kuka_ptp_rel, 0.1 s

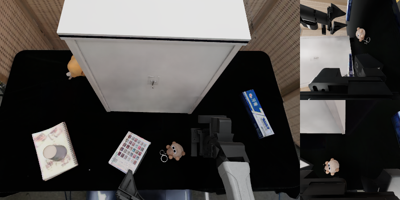R joints 5 102 85 -55 -1 -3, 361 -216 122, 31 5 -95, 14 -99 -1, 74. L joints -68 68 17 29 -46 75, 241 58 145, 91 -33 -25, -23 10 -97, 15. Camera 239 -1 906, 36 2 -93, 13 -99 3

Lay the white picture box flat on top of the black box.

R: PTP_REL {A1 0.42, A2 -0.16, A3 -0.49, A4 0.50, A5 0.47, A6 2.39}
R: GRIP(73.9)
L: PTP_REL {A1 -0.07, A2 0.99, A3 -0.45, A4 1.26, A5 -0.19, A6 -0.09}
L: GRIP(28.9)
